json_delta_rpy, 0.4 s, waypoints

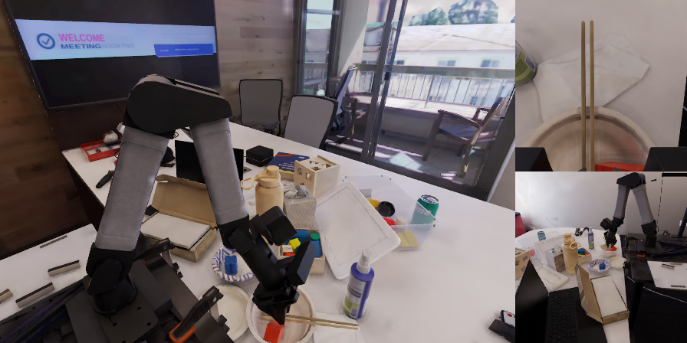R 249 -187 67, 17 -59 -79, -94 -33 4, 27. Camera -31 -405 592, 63 64 -44, 70 -71 -2

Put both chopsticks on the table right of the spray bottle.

{"arm": {"position": {"x": 24.0, "y": -18.9, "z": -17.4}, "rotation": {"roll": -0.7, "pitch": -2.5, "yaw": 1.7}}}
